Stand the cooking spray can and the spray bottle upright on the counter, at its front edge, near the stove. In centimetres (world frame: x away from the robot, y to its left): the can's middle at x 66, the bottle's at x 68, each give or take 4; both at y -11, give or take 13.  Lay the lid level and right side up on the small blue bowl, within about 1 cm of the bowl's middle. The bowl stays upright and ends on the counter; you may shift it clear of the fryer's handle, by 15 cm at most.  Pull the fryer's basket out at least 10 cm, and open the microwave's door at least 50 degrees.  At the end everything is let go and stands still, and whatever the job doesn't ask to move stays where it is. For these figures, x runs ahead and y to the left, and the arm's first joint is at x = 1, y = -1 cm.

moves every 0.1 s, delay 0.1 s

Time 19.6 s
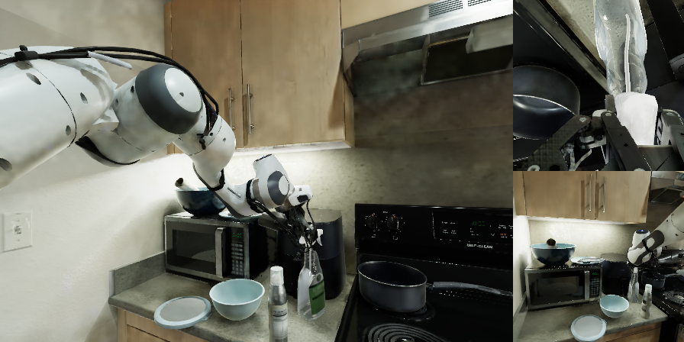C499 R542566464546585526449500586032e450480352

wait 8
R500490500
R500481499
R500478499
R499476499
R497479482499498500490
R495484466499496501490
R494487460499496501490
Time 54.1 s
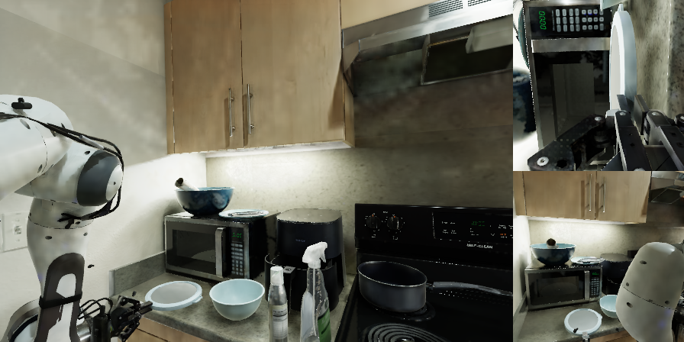C499 R410605452561500579498600501011e408498360

R520458495
R532466493
R529480494
R534488494497501500490
R537493495
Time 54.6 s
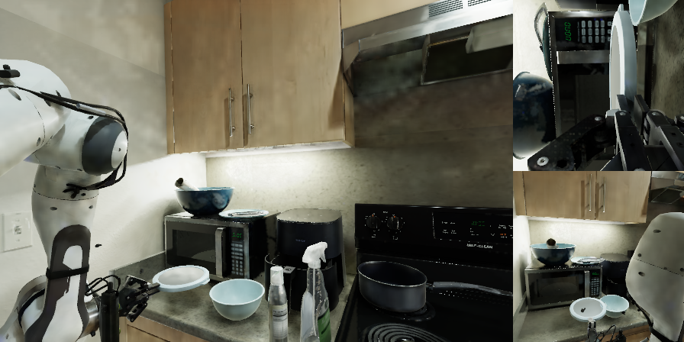C499 R418590450563500578500600501011e412484357

R528496498
R532498499500500500490
R534499500500501501490
R527500501
R530501501500501501490
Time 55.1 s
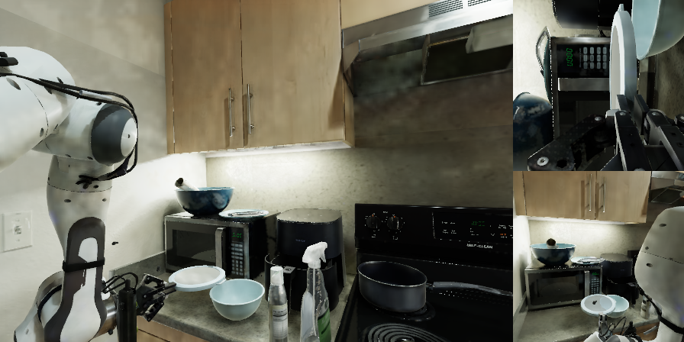C499 R432589448566500575501600499011e417480356

R534502501501502501490
R527501503
R529503503500502501490
R528503503500502501490
R527503503500502501490
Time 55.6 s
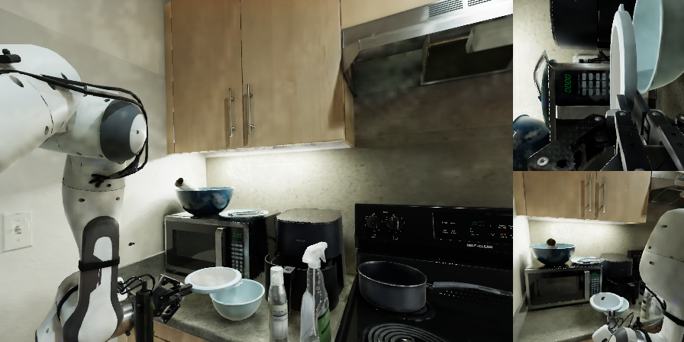C499 R445590446571500571501600499011e421480357

R518503504
R515503504501500501490
R512503505501500501490
R512503505
R511503505500500501490
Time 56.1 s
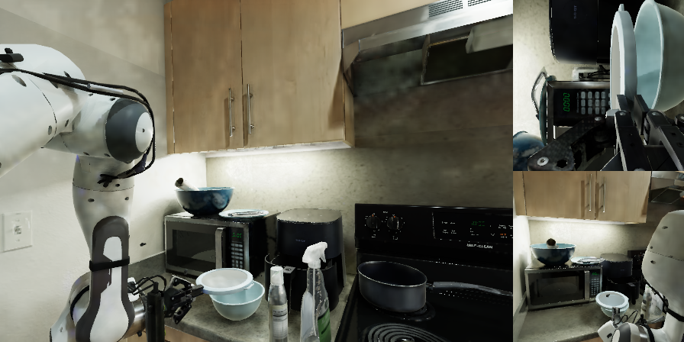C499 R454590445573500568501600499011e424480357

R510504505
R509504506
R508504506500500501490
R508503506
R506503507
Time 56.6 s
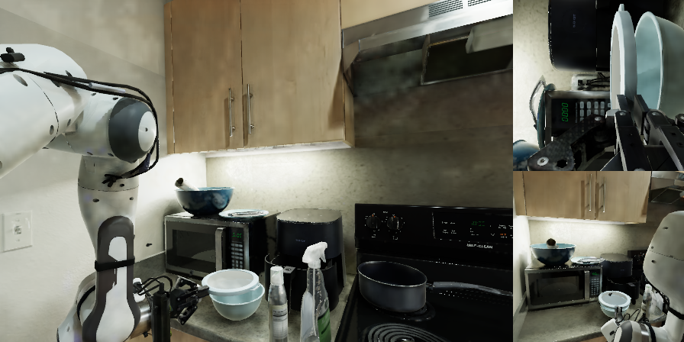C499 R458590444575500566501600499011e426480357

R503503507
R501503508
R499503508
R499503508
R499503508
R499502508
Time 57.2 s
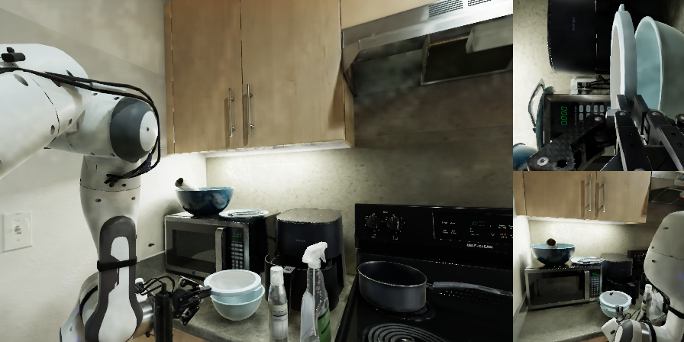C499 R459591444575500566501600499011e426480357

R500502506
R499502504
R499503502
R498503501
R498503500
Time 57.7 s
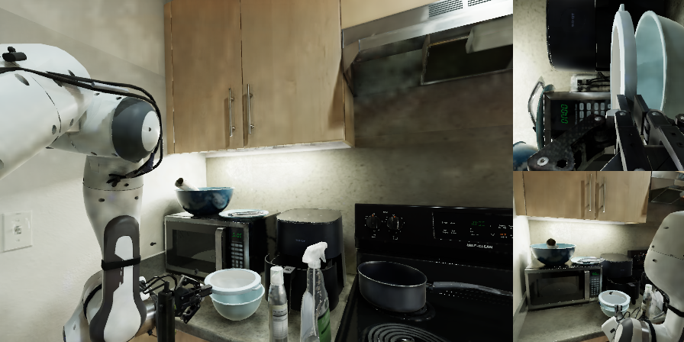C499 R459590445574501567500600499011e427480357

R499503500
R500503500
hold
hold
hold
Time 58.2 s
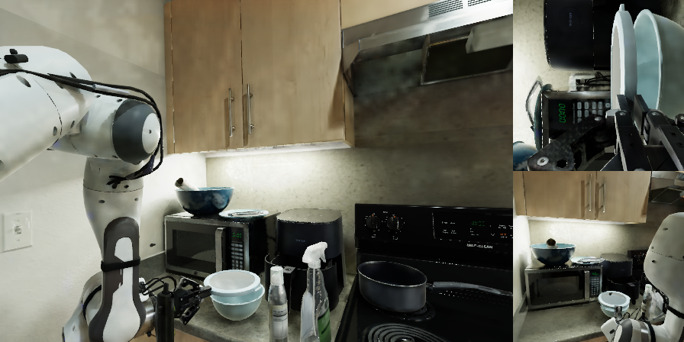C499 R459591445574501567499600499011e427480357

R500498500
R500498500
R500498500
R500498500
R500498499
R500498499
R500498499
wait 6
R501505499
R502510500501500499490
R503516500
R504519501
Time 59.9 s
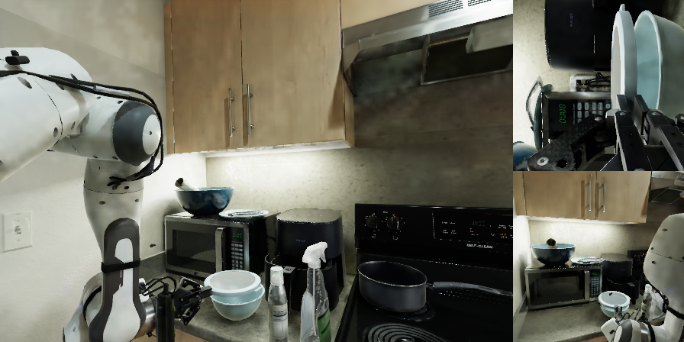C499 R459592445574500567500600499011e428481357

R504517502
R504514503
R504511504
R504507505
R504505505
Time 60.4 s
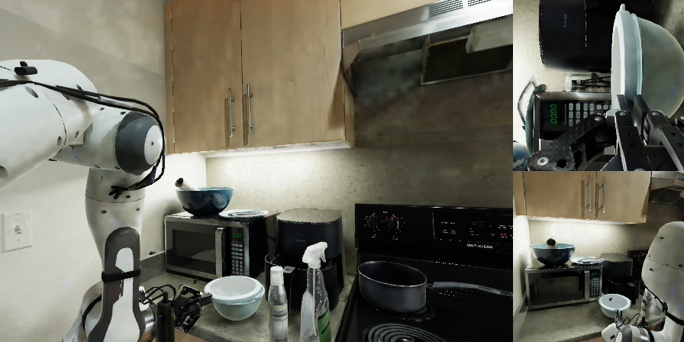C499 R460596445574500567502600498011e428485359

R505504506
R506503506
R507503507
R507504507
R507504507
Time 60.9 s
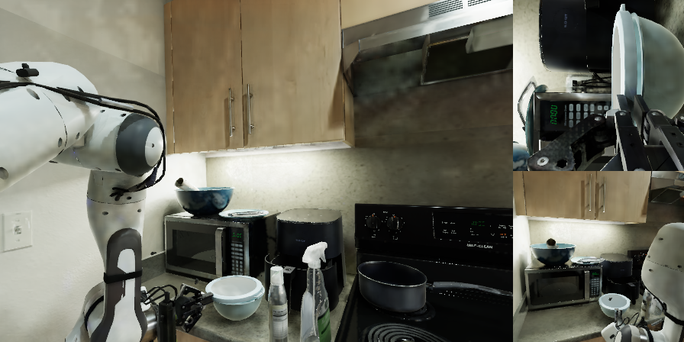C499 R460596446575499567502600499011e428486359

R506505506
R505506505
R504506505
R503507504
R503507504
R503508504
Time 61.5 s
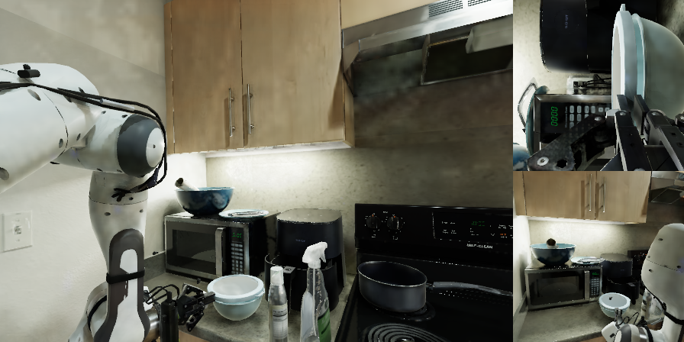C499 R462596446575499567502600500011e428486359

R502508504
R501507503
R500505503
R500504502
R500504502
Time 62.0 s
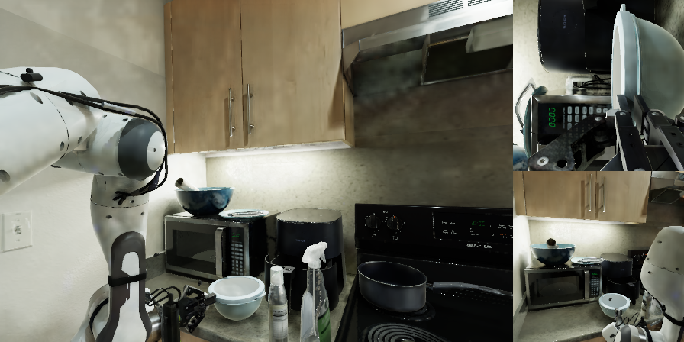C499 R462598447575498567502600500011e429488360

R500503502501499501514
R499502501501499501513
R499501501500499500513
R498501500
R498501500
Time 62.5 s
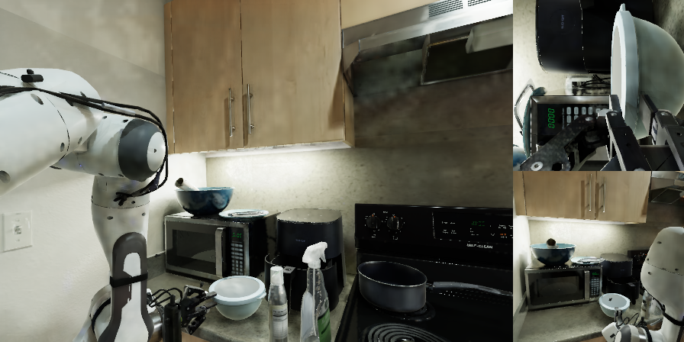C499 R463598447574499567501600501024e429488360

R498501499
hold
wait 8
R492498492499500499500
R483496485498500498500
R481489486494498494506
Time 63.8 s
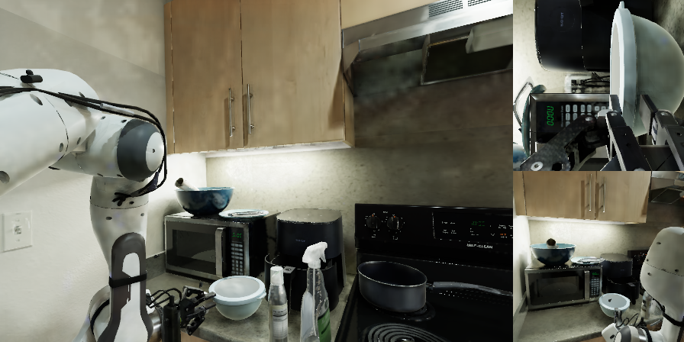C499 R461599447574499568502600500024e428488360

R484480489490497489506
R489470493487496484508
R494463497485496482500
R496461499484495481509
R495463501483494482505
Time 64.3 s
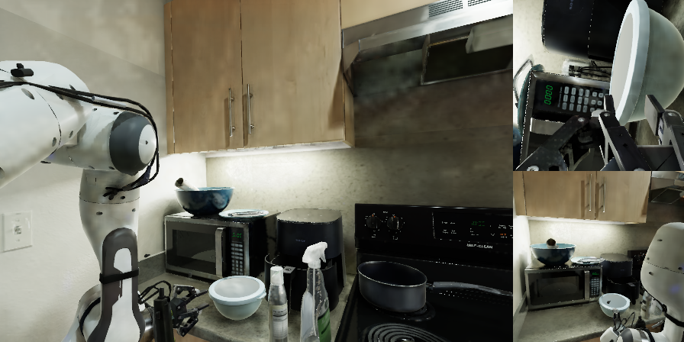C499 R456596446570498571515598488035e424485359

R494467504482493482507
R494469506482493482500
R494472510483493481506
R494474513483493481500
R494478517484494480505
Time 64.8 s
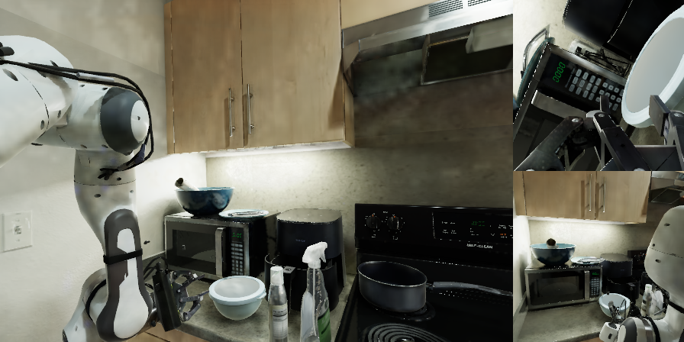C499 R455587449565498576537589471044e423477355

R495480520484494480500
R495483525485494480500
R495485529486495480500
R496486532486495479500
R496487534486495479500
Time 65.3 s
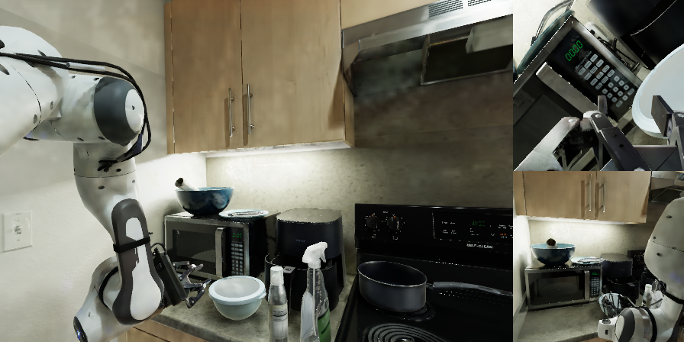C499 R454582456559498580556573461047e421474354

R496489535486495479505
R496491536487495479505
R496492536487495479505
R496494536487495479500
R496496537487495478500
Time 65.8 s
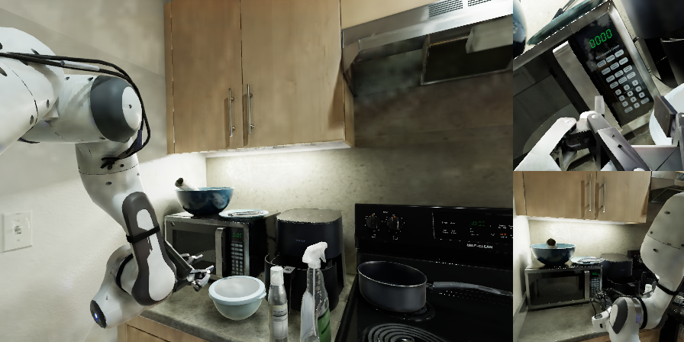C499 R453578469553498585575547454053e420475354

R496496537487495478500
R496497536488495480500
R497498533489496482500
R497499528491496485500
R498500520494497489500
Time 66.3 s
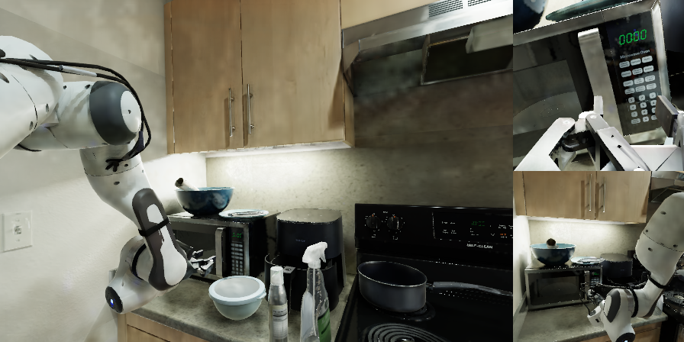C499 R452575480548499588586521453054e419477355

R498501517495498491500e493510504
R498501516495498491500e492510504
R497500516495498491500
R497500515496498492500
R498500515496499493500
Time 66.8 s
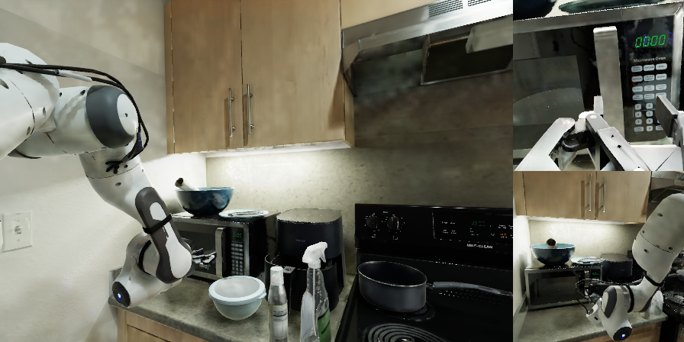C499 R452575484546499589589510455054e418479356

R499500514496499493500
R500501512496499494500
R500501509497499496500
R500502507498499497500
R500502506e496505502
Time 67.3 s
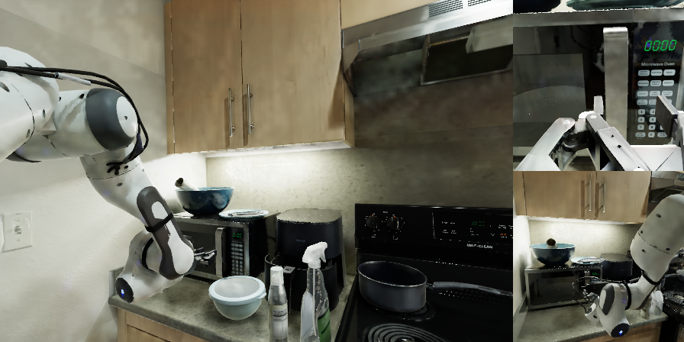C499 R452574488545500589589502455054e417481357

R499502505
R499501505
R499501504
R500501502
hold
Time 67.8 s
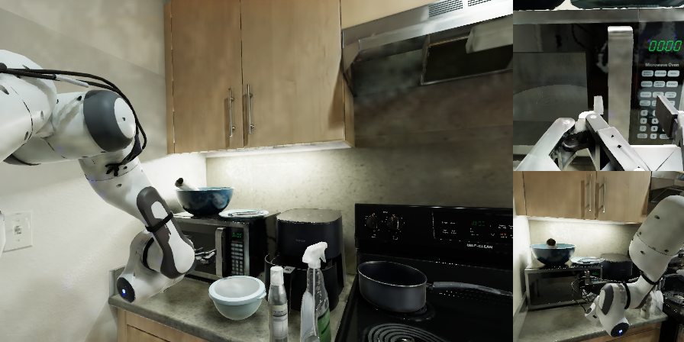C499 R451574489544500590590500456054e416482357

hold
hold
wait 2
R506498513
R511497524500501500500
R512497525
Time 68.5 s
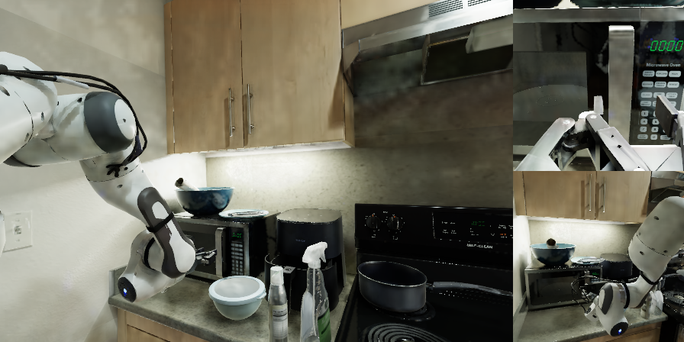C499 R452574490543500590590500457054e417483357

R515499526
R515502525
R515503524
R512504518
R510504516
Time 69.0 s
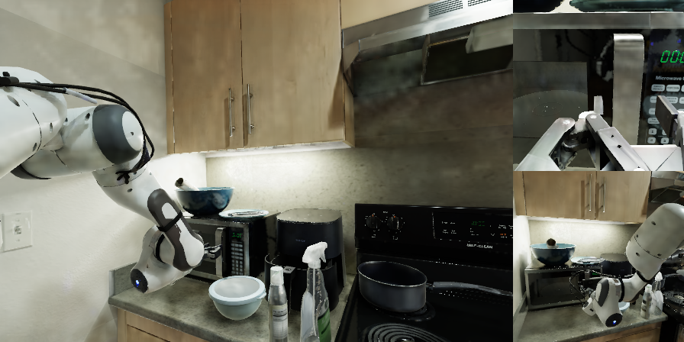C499 R455573499543500590590499457054e419488359

R509503514
R509502513
R510502512e502515504
R510502510500503501500e502514503
R509502509
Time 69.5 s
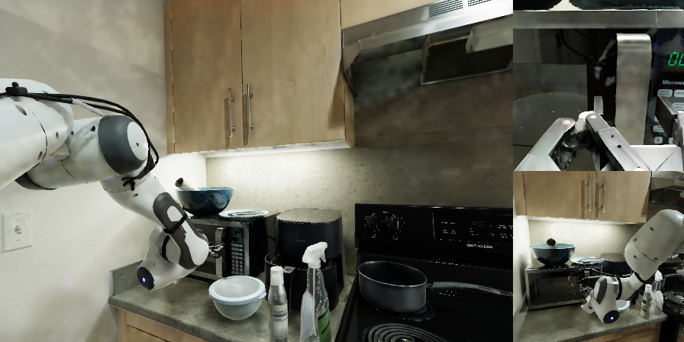C499 R457573503543500590590499457054e420492361

R506502509
R505502508
R505502506
R506502504
R506502502
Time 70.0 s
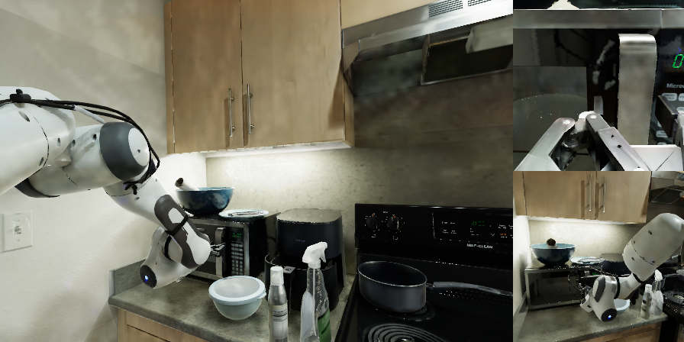C499 R458573506544500590590499456054e421495361

R507502501
R507502501
R507501500500502501460
R506501500500501501460
R504501500500501501460
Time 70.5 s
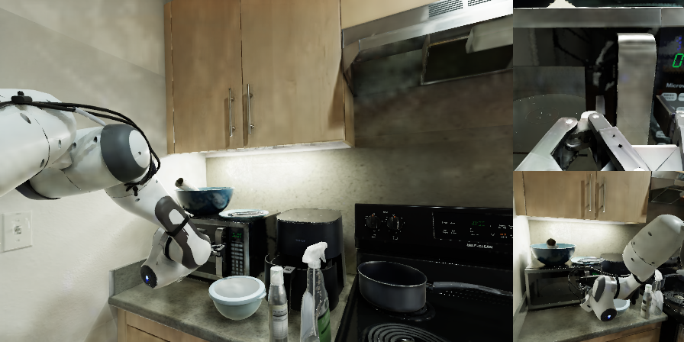C499 R459573506545500590589499455046e421496362

R502501500500501501460
R504500499501501500469
R504500499501501500469
R504500499501501500469
R504500499
R504500499
R504500499
R504500499
R504500499
R504500499
R504500499
R504500499
R504500499
R504500499
R504500499
R504500499
R501500496
R498500492
R491500484501503500490
R485500476501505500490
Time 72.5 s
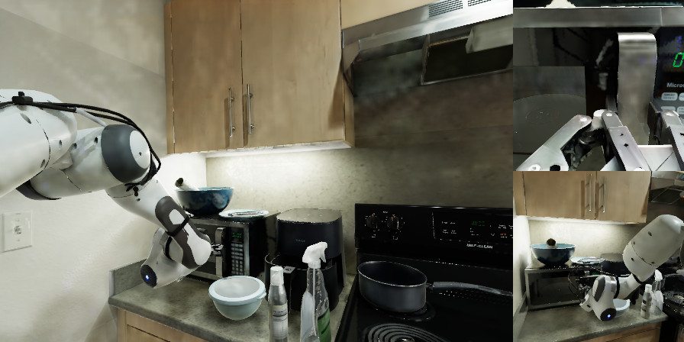C499 R459573506545500589589500455031e420495362

R475500465500506500490
R466500457499506500490
R465501457499505501490
R460501455498504501490
R455501454498503501490
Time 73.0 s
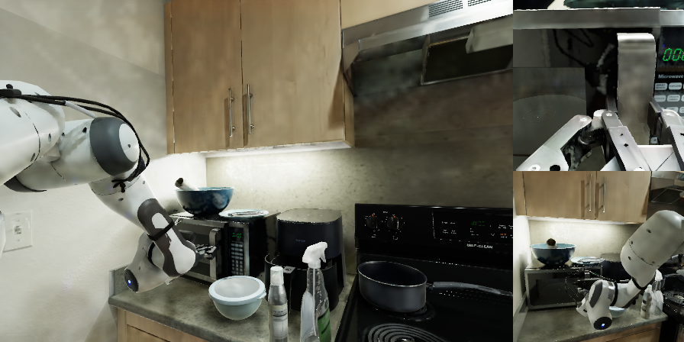C499 R454573500552498586586500448031e416492361

R451500452498503501490
R446500452498503501490
R443500454498503501490
R442500456498503501490
R440500459498502500490
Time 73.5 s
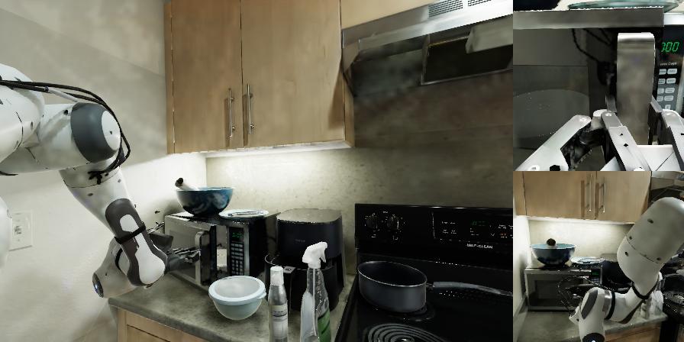C499 R441573488560499580580500440032e408486357

R438500462498502500490
R438500465499502500490
R450500473
R450500477499499501490
R448499479499500501490
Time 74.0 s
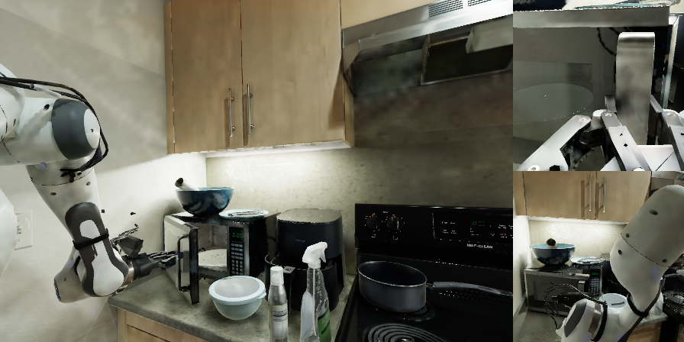C499 R425574479567499575575500433033e400483354

R443499478499501501490
R437499480499501501490
R434499482500501500490
R439499486501501500490
R441499491
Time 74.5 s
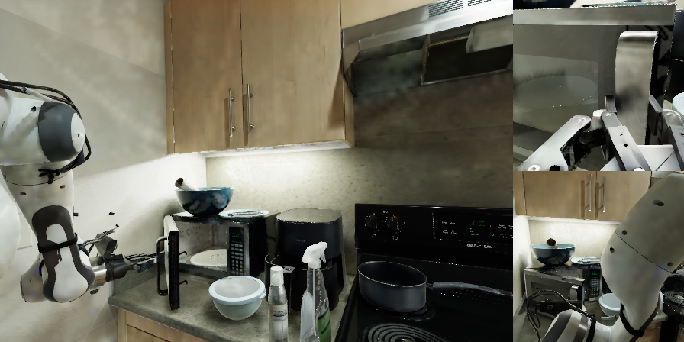C499 R408574473570502571571500430032e394484352

R443499494
R456498497502498498490
R460498500502498498490
R463498502502497498490
R467498503502497498490
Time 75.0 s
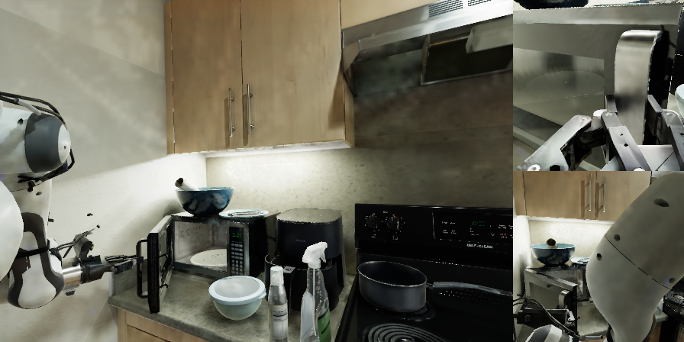C499 R394574471572502570570500428032e389487351

R470498504502497498490
R476498505502497499490
R481498505502497499490
R485498505502497499490
R486498505502496499490
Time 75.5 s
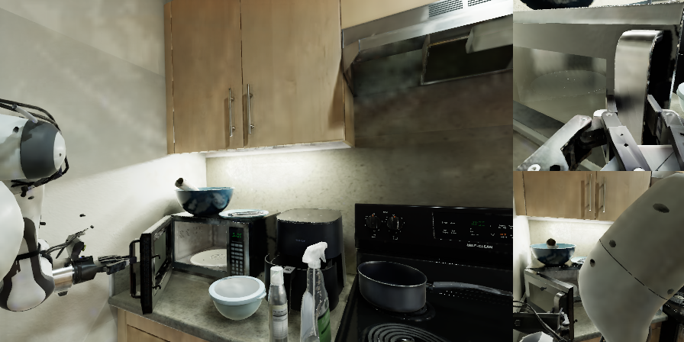C499 R389574470572502569569499428031e387489350

R487498505502496499514
R487498505502496499510
R487498505502496499510
R488497504502497498500
R490496502502497498500
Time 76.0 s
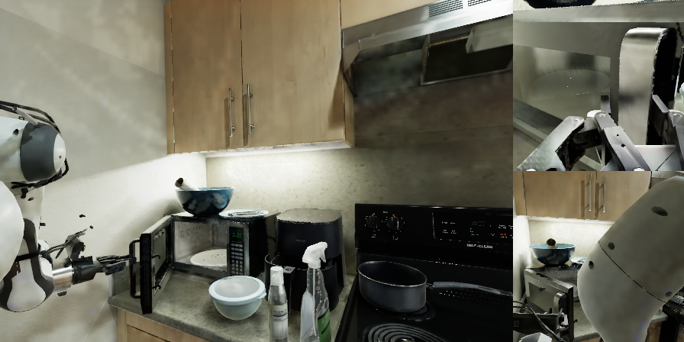C499 R388574471571502570570500429042e387490351

R493495501501498498500
R495495501
R498495500
R499495500
R500496499
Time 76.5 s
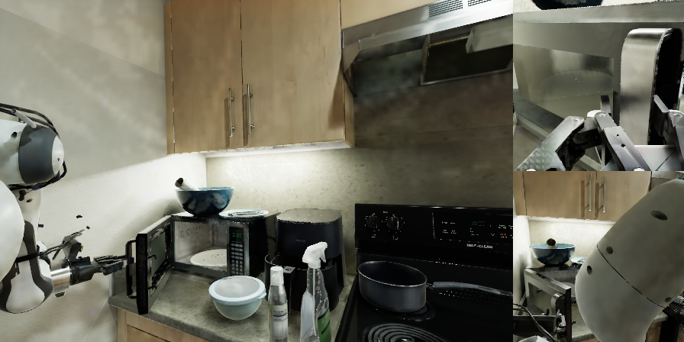C499 R386574472570501571571500430042e386491350

R501497499
R498497495
R494497491
R489497485
R486498480
R488499474500499500508
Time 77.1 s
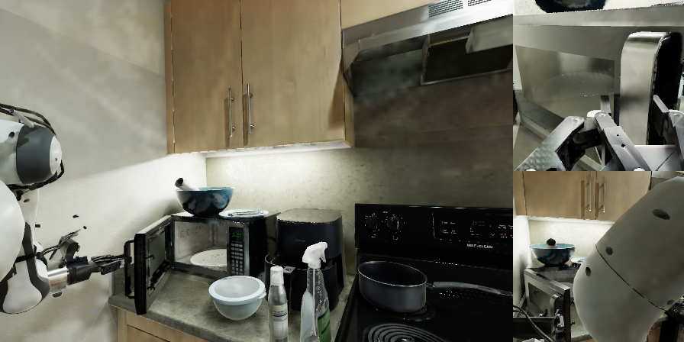C499 R383573471569500572572499431042e385491350

R492501470500499501508
R497501470500498502506
R502498475
R507495477500498503511
R510494480500497502511
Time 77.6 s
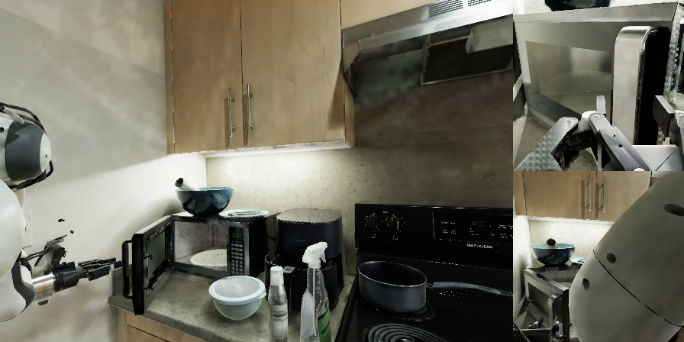C499 R378575466567499574574498433050e382490348

R512494480500496502508
R512495481500496503500
R512496481500496503500
R512496482500496503500
R511496485500496503500
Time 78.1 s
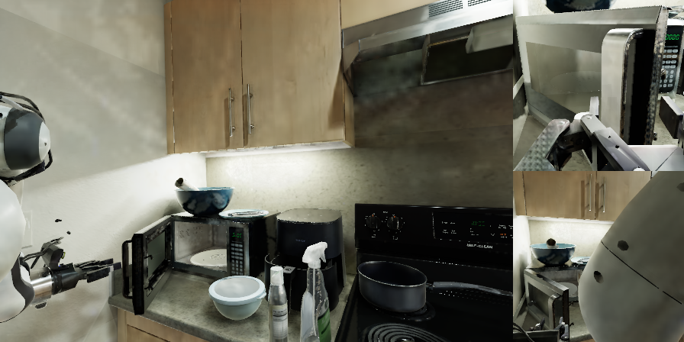C499 R380574461564498577577498436061e383485346

R510497488499497503500
R508497490499498503500
R507498492499498504500
R506498493499499504500
R506499493499499504500
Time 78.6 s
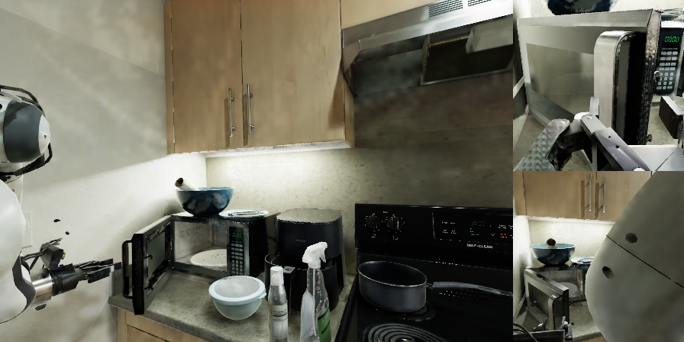C499 R381573460563497578578498437061e384482346

R506500494499499503500
R505501495
R503501497
hold
hold
